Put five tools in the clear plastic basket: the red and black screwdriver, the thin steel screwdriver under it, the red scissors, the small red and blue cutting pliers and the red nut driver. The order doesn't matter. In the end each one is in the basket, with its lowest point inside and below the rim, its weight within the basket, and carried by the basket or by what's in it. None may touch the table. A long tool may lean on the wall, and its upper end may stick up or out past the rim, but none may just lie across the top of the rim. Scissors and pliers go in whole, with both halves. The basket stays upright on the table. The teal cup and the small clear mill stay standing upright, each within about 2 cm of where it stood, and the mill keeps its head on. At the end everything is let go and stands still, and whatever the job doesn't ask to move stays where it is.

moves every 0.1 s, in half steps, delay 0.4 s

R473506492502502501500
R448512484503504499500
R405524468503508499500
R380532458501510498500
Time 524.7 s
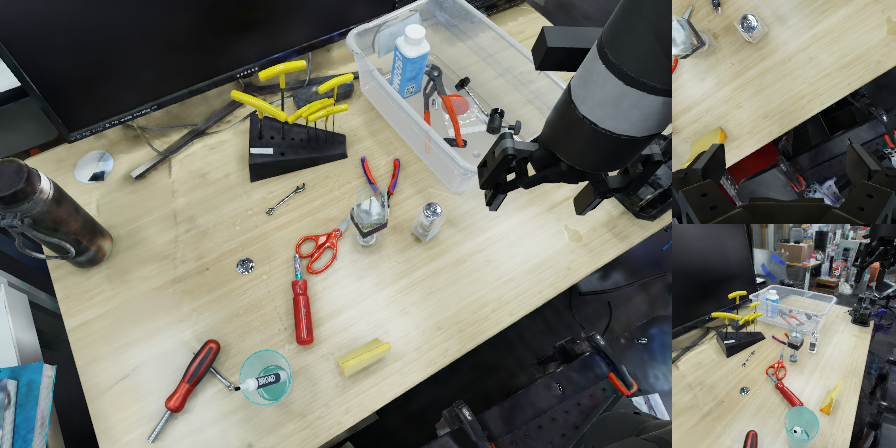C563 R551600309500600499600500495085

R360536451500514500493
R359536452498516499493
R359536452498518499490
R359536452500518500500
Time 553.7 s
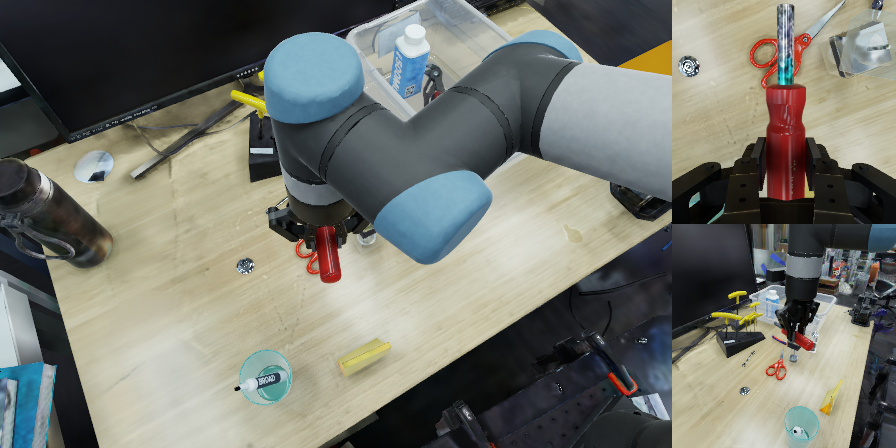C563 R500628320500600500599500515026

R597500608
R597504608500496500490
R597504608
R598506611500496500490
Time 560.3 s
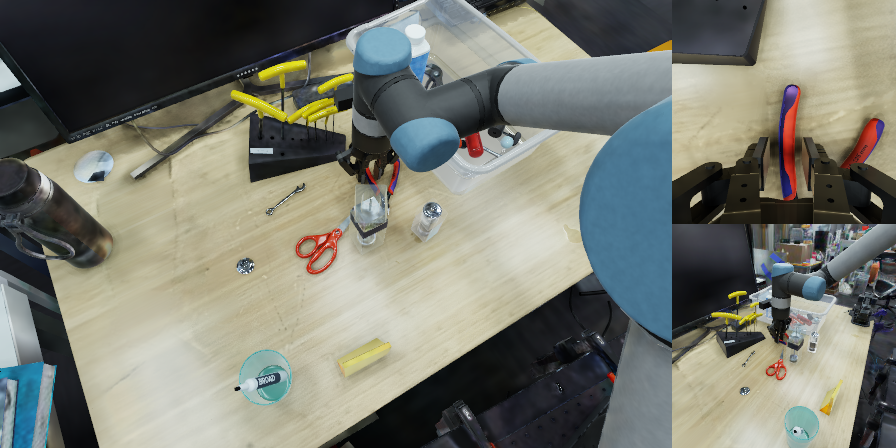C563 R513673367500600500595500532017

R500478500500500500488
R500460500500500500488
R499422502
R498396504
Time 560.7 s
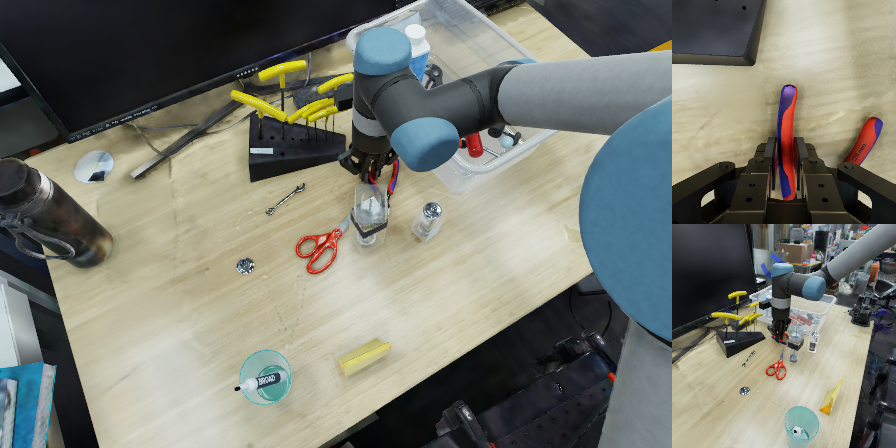C563 R513673368500600500595500532012

R498396504
R498414504
R498450504
R498472504
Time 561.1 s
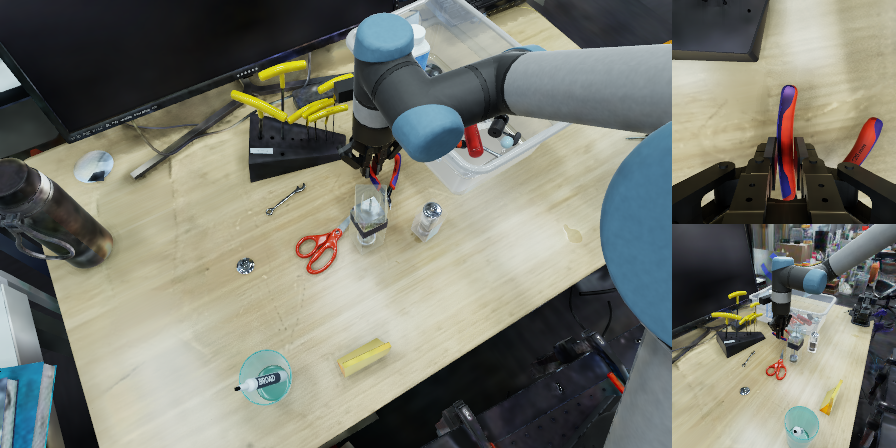C563 R513662367500600499595500532012

R499490502
R499490502
R499492502
R499496502
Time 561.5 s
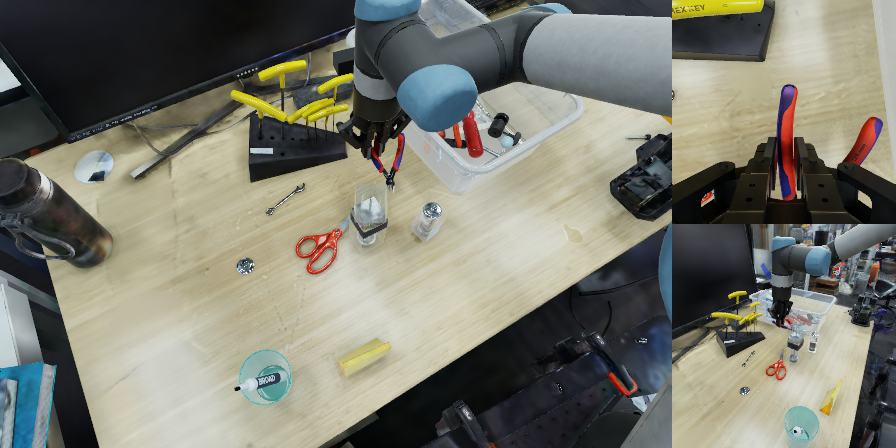C563 R513653367500600499595500532012

hold
hold
hold
R500474500
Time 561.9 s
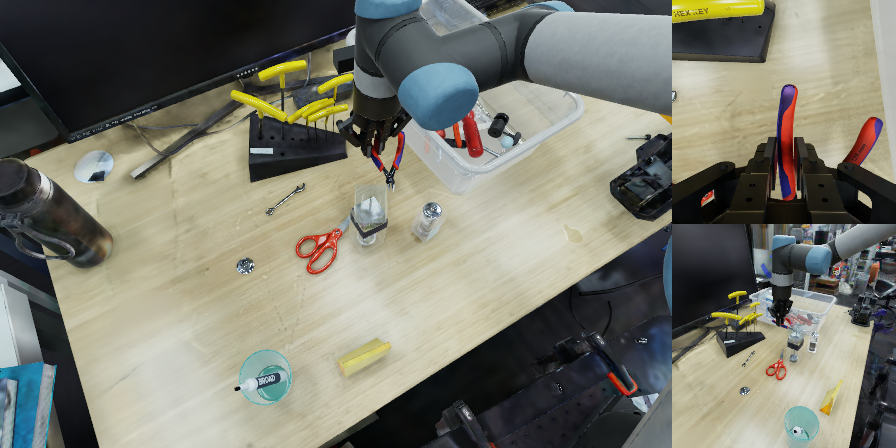C563 R513652368500600500595500532012

R500448500
R504402502500494500490
R505378503500490500490
R542388518500482500490
R577420530500478500490
R616464544500470500490
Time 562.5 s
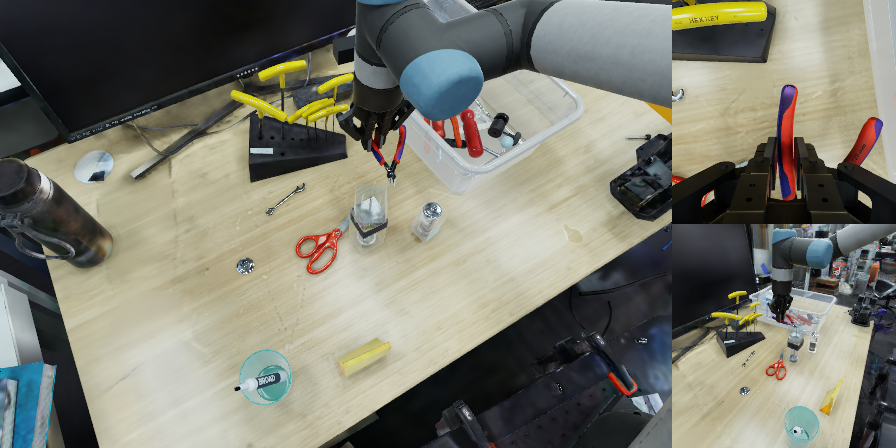C563 R513640368500600500594500534012

R627486550500468500490
R635518551500468500490
R631534550500470500490
R609574541500474500490
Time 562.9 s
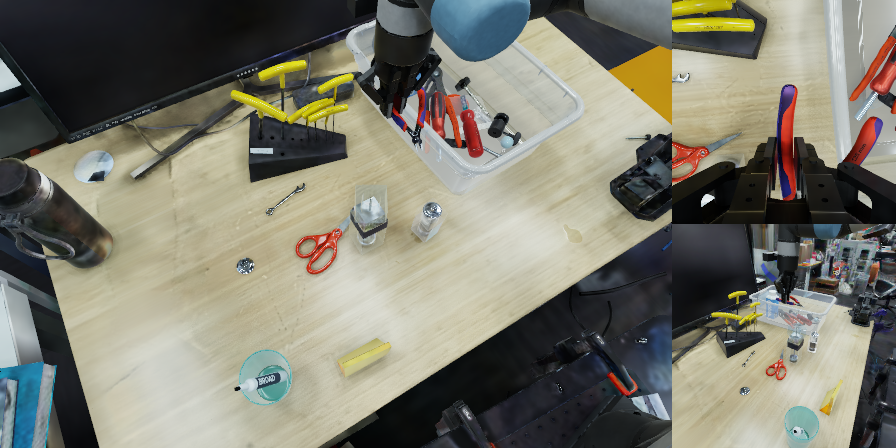C563 R524627372500600500589500546012

R588602533500476500490
R553622519498486499490
R535620510498494499490
R514606502
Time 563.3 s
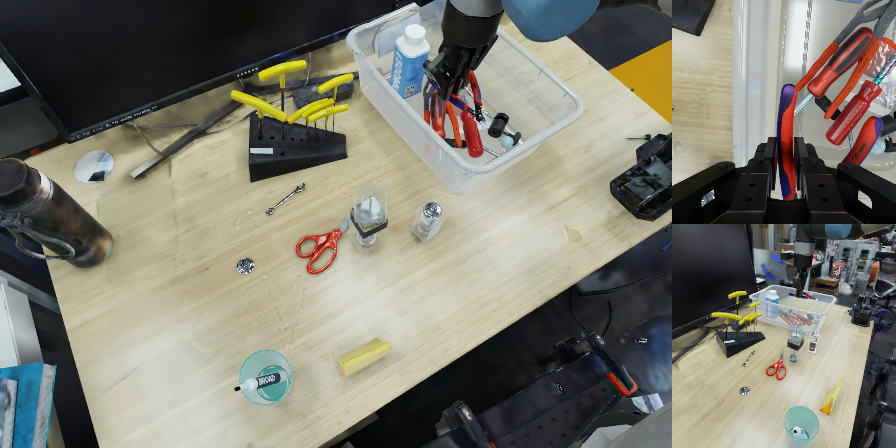C563 R548632381500600500578500562012

R510592498
R504566497
R504550497
R504528497497500501516
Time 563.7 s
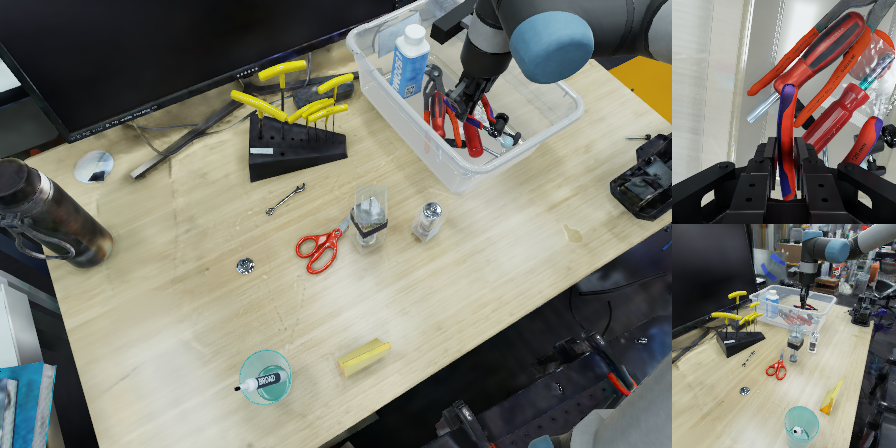C563 R555652384500600501574499567012

R503520495497500501516
R503512495497500501516
R502512496498500499507
R502510496
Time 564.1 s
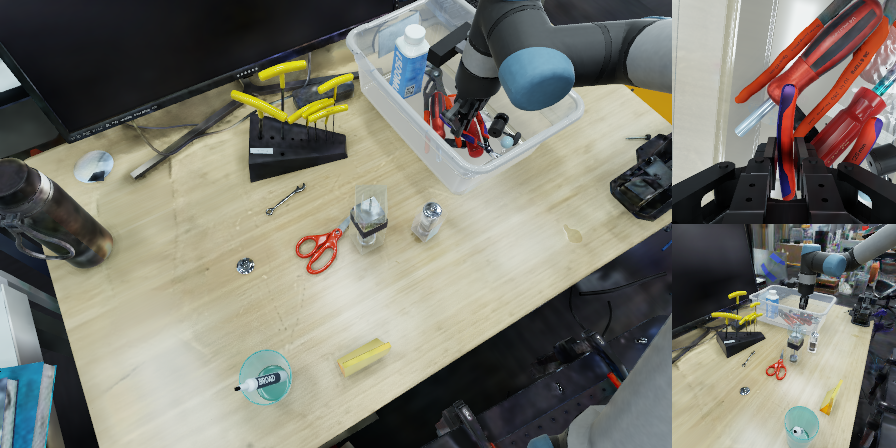C563 R555660385500600501574500567017

R502510496
R502506496
R501504498
hold
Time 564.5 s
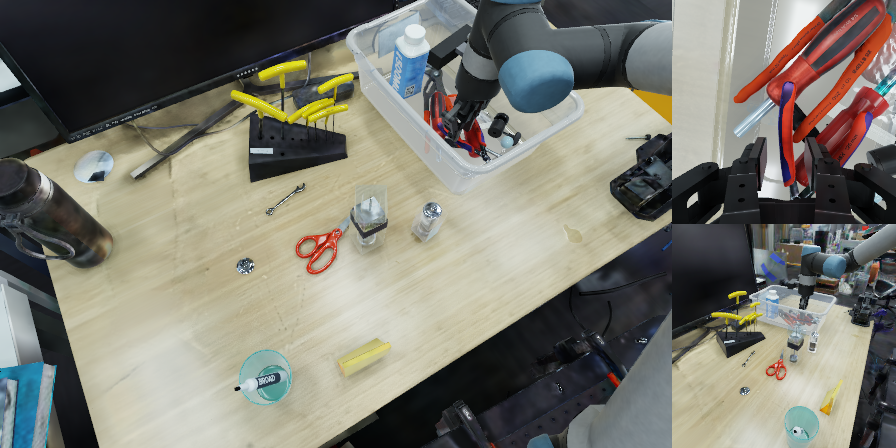C563 R555660384500600500574500567028

hold
hold
hold
R500474500
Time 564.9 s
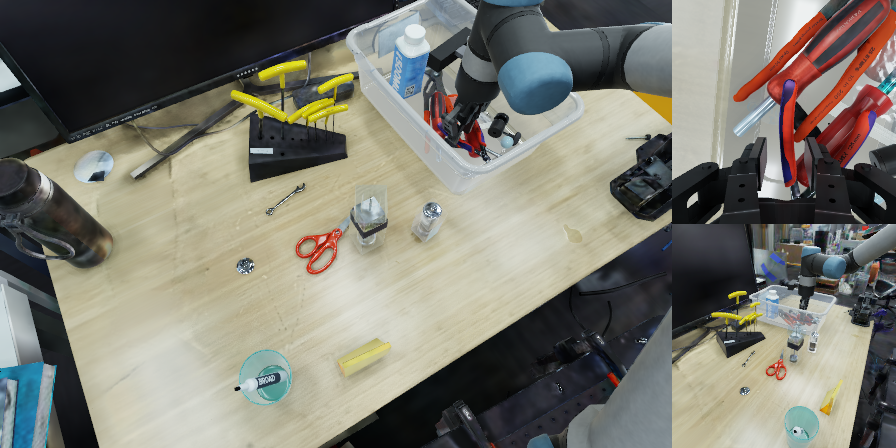C563 R555661384500600500574500567028

R498448499
R488402492
R478376485
R451368463502482501505
R431382445502462501505
R407410425502442501513
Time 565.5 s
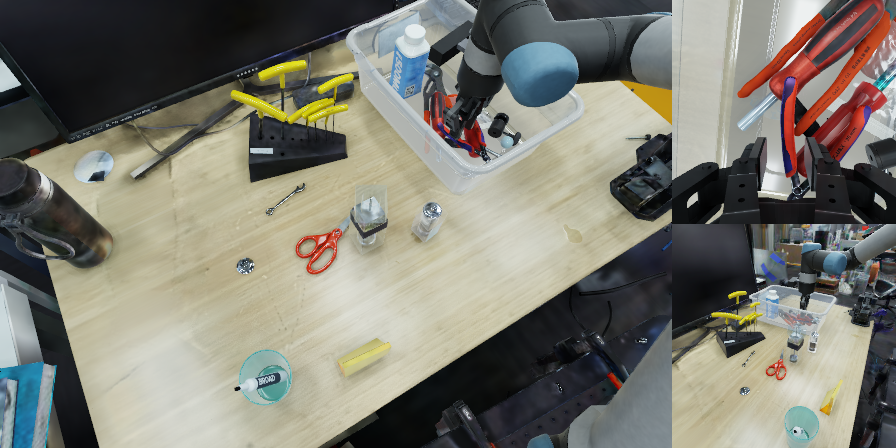C563 R555654383500600499574501567028

R397428418502434501508
R387454411502426501517
R387468408502420501509
R386482405502416501518
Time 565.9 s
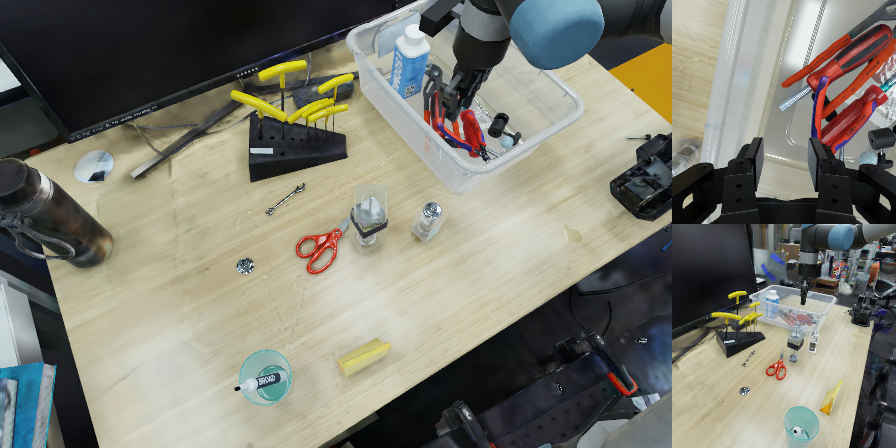C563 R544633374500600499560501580033

R386488404502414501510
R386492404500414500518
R386494404500414500510
R387508406500418500517
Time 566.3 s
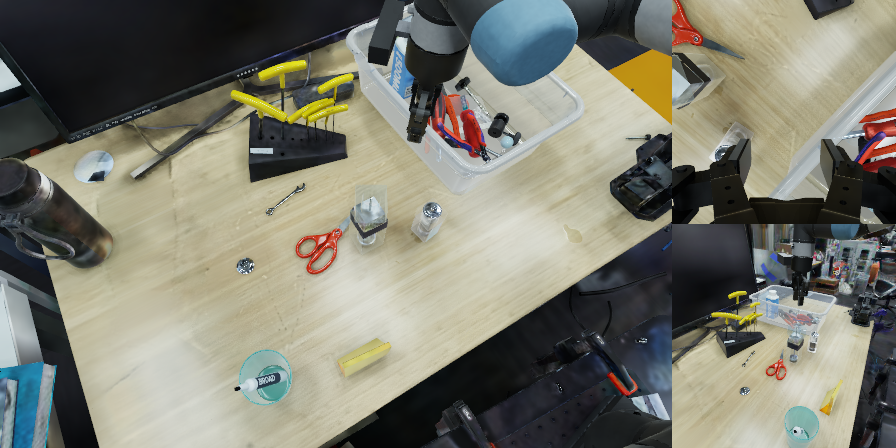C563 R523628358500600499514501599051

R389524407502422501509
R406562422502432501514
R421590433502438501507
R454618462500458500508
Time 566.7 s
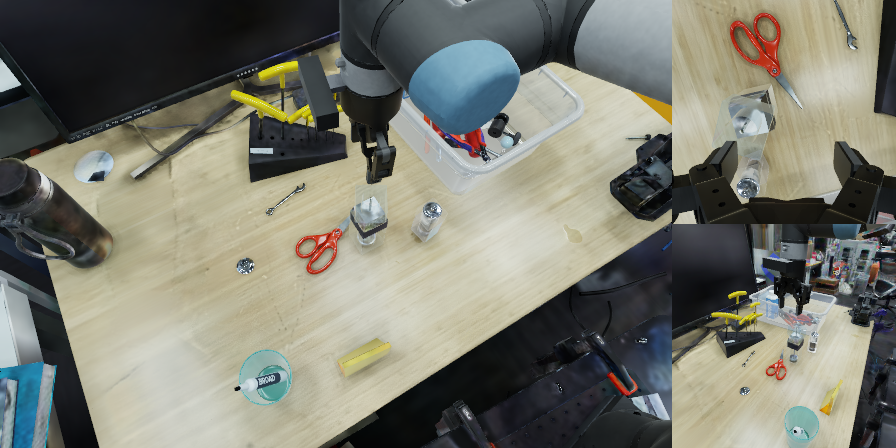C563 R503628340501600499460501592069

R476624480500472500500
R495604496500490500500
R498578495
R499536497
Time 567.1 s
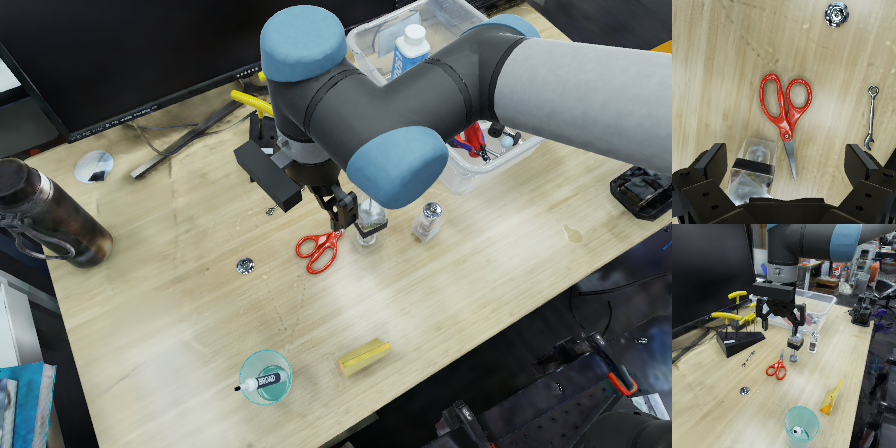C563 R488643328500600500428500569083

R499516497
hold
hold
hold
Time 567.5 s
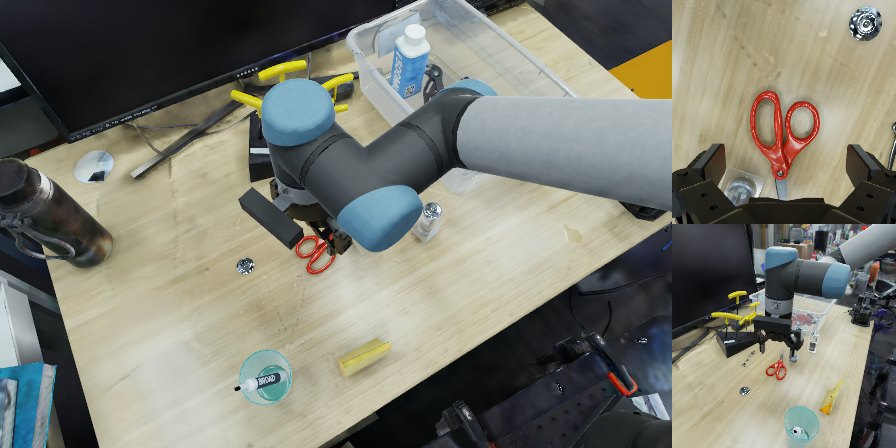C563 R487658328500600500425500566085

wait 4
R500520500
R502544501500498500500
R502562501
R502564501
R502556501
R503548499
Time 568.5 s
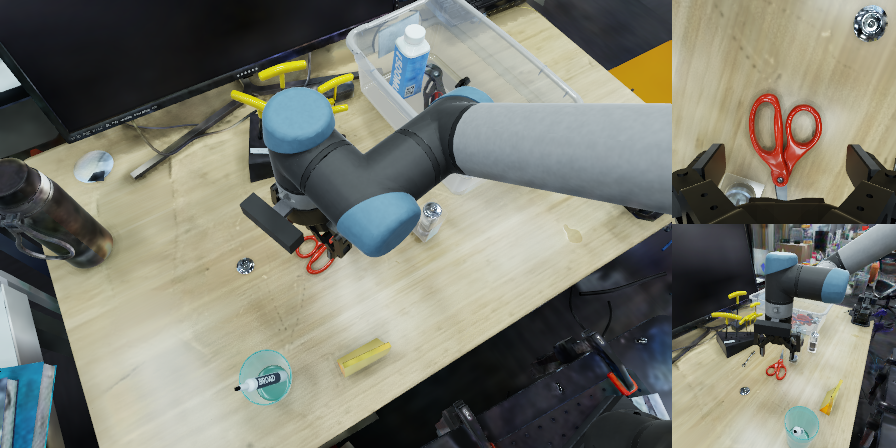C563 R487662327500600500425500566085

R503534499
R504526500
R502514501498500499491
R503506499498500499491
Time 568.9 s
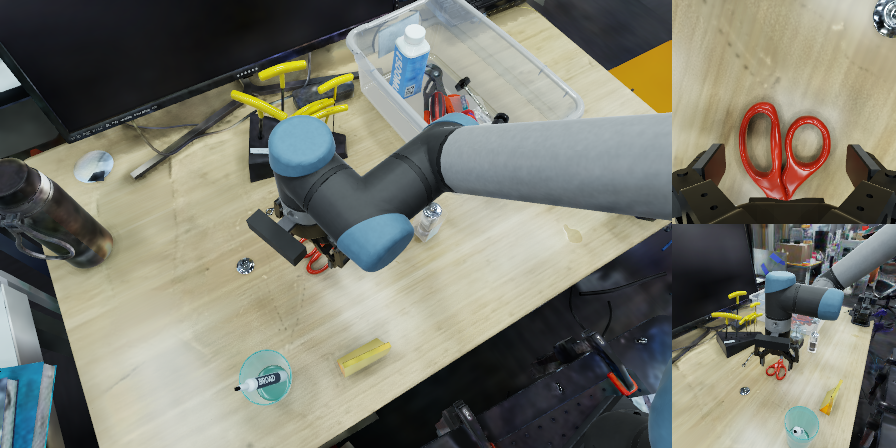C563 R487673328500600500424500565085

R503502499500500500485
R503502499500500500493
R500500500500500500488
R501498498500500500494
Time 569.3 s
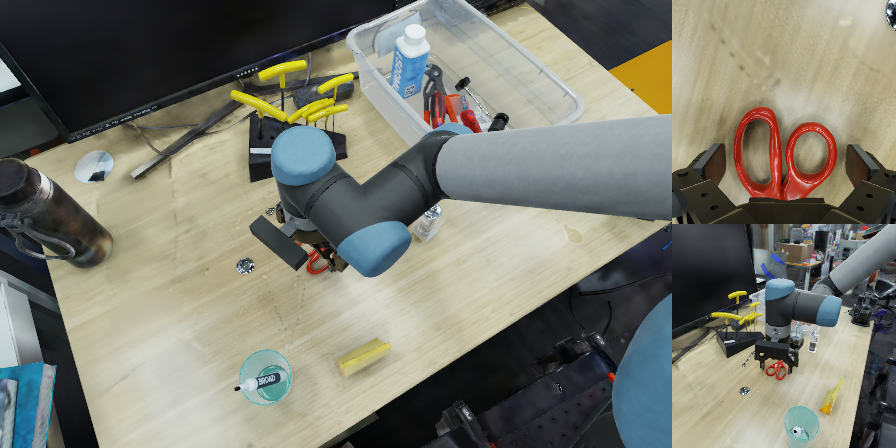C563 R487675328500600500424500565076

R500498500500500500494
R500498500500500500495
hold
hold
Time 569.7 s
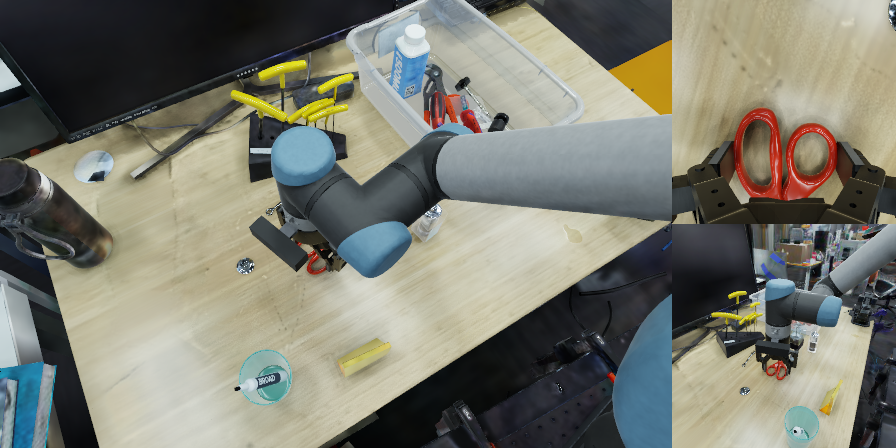C563 R487675327500600500424500565069

hold
R499472502500500500460
R498446504
R491406509
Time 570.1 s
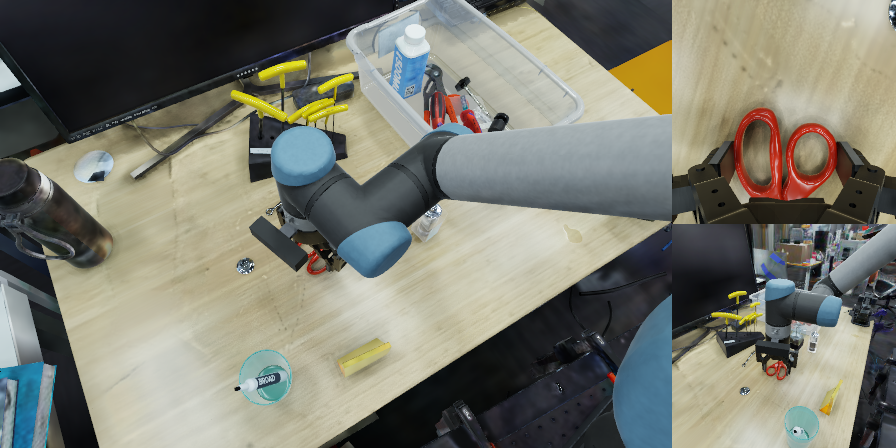C563 R487675327500600500424500565069

R487384514
R482368518
R481368517
R481386516
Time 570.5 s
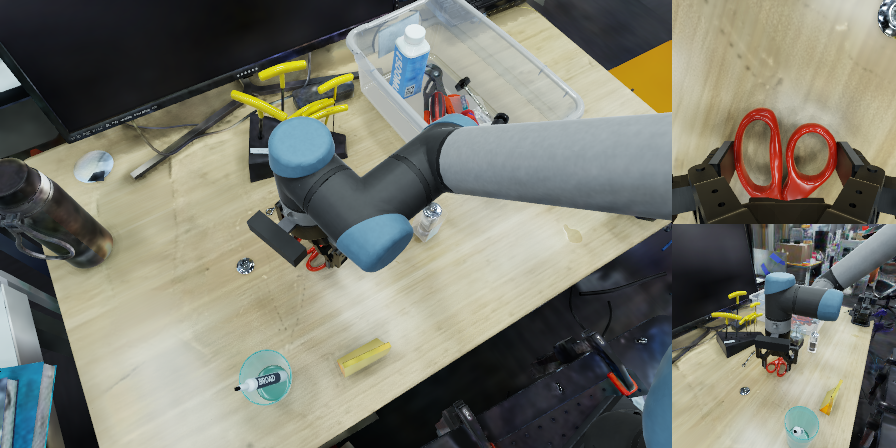C563 R487667327501600499424501565069

R485404513
R492446507
R496474503
R500496500
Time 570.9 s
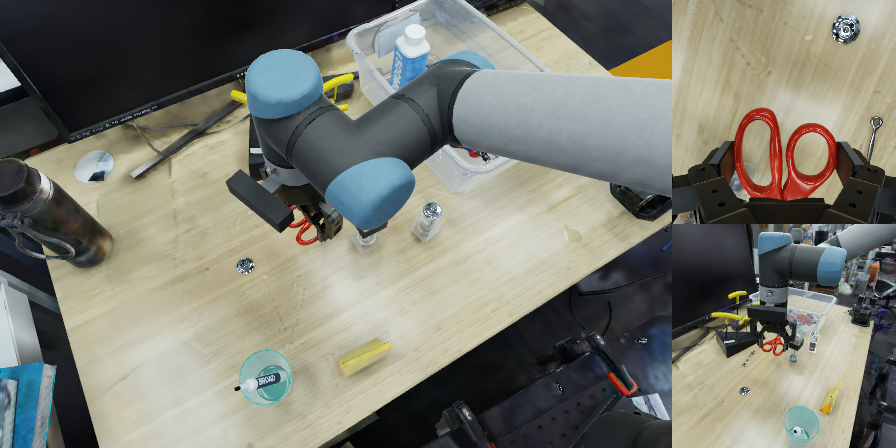C563 R484644330501600499424501565069

R498496499
hold
hold
hold
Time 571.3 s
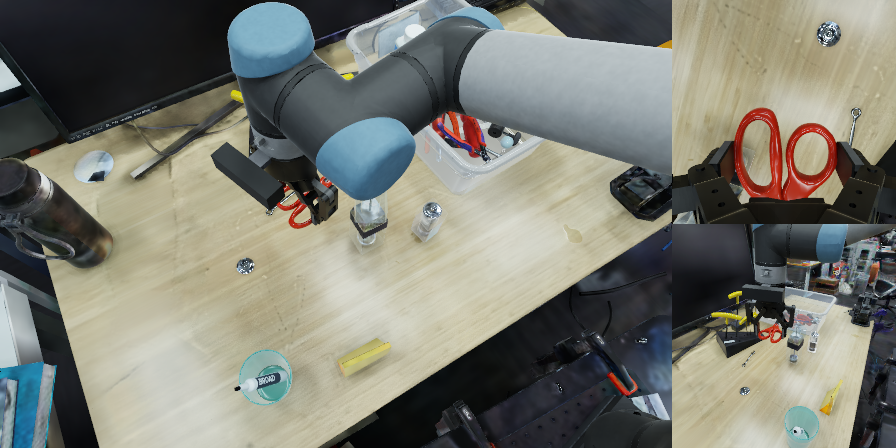C563 R483638331500600499424501565069

hold
R508478511500506500490
R516458521500514500490
R546448557500532500490
R569452584500546500490
R589466607500560500490
R591476610500566500490
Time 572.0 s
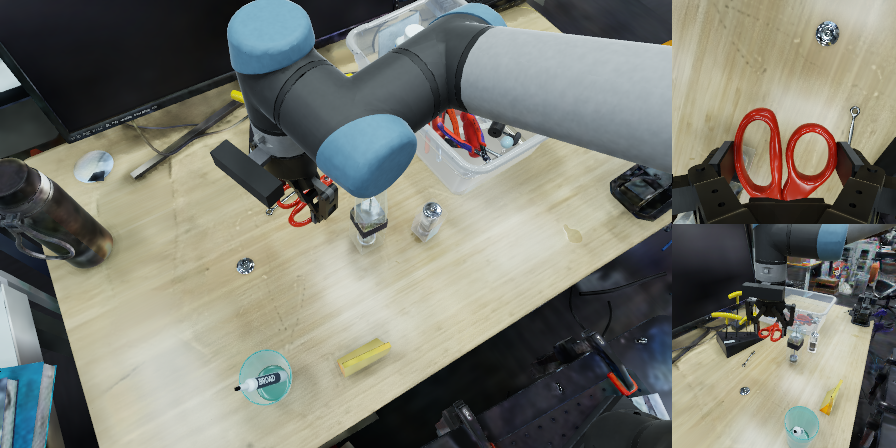C563 R484634333500600500426501568069

R594490614500574500490
R594494614500578500490
R593502611500582500490
R592504613498584499490
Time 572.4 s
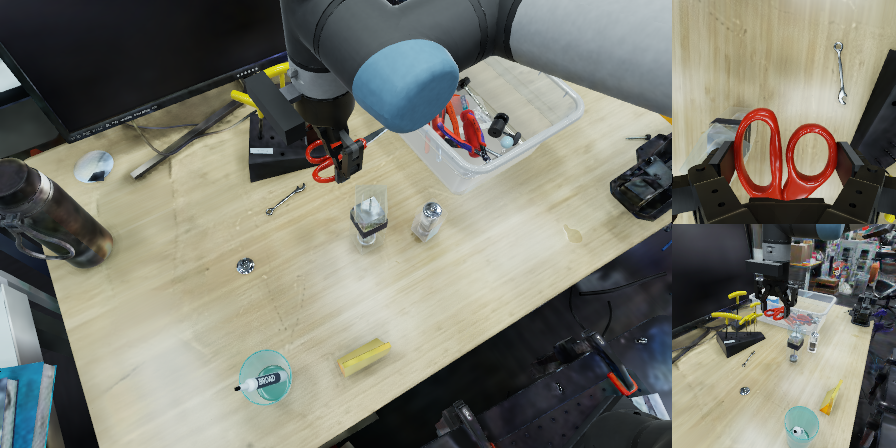C563 R498627350500600500453500588069

R592508613498586499490
R594508614498586499490
R595516612498582499490
R595522612498578499490
